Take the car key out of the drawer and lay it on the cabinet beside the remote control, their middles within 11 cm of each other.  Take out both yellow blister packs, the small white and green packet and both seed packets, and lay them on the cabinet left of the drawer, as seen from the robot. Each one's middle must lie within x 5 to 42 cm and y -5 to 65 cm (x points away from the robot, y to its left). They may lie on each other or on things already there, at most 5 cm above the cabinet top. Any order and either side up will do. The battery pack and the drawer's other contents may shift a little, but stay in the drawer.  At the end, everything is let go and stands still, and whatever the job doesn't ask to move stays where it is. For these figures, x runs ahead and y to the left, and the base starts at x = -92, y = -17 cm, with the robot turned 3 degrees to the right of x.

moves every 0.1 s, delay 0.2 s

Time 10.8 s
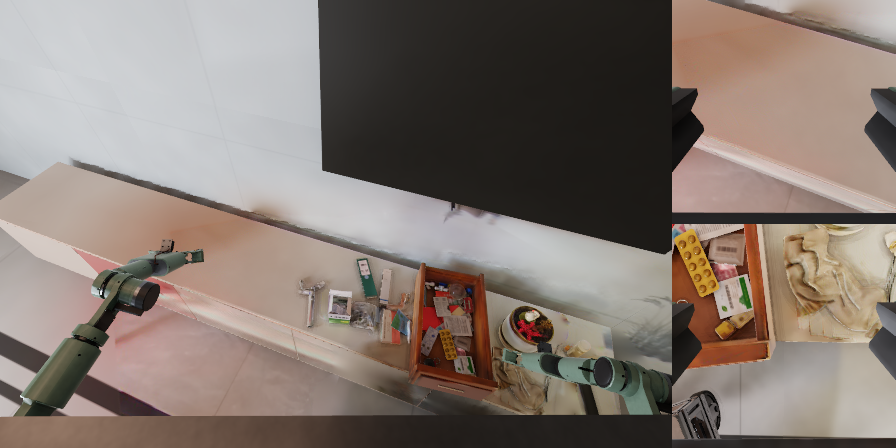C549 R632727323512593534594500467077e611636218 L392698397503569573600497499077e385643257 E500548

B520504510
B520504510
B520504510
B520503509
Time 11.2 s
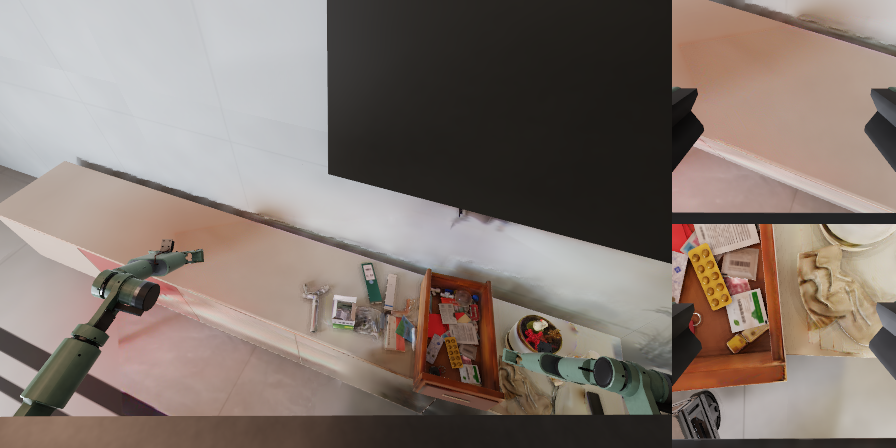C549 R632727321512593534595500467077e611636216 L391698394502569573600497499077e385643254 E500548

B521503509
B521503510
B521504510
B520504510
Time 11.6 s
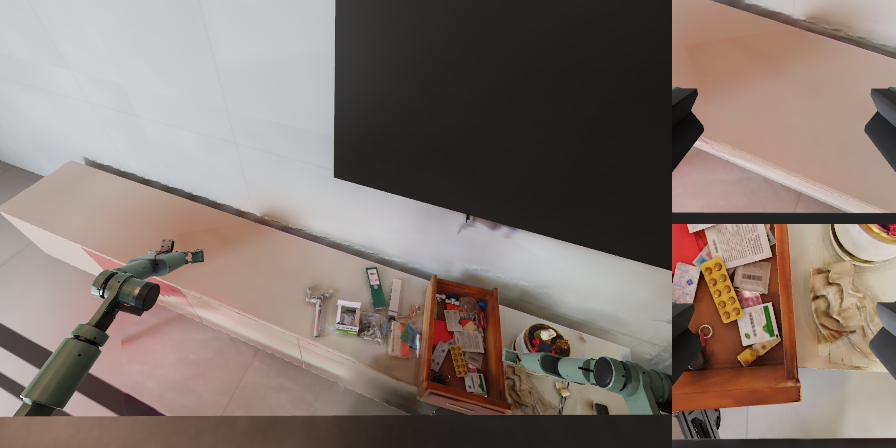C549 R626728323512593534595500468077e606638218 L385700394502569573600497500077e380645255 E500548

B520504510
B520504510
B520504510
B521504510
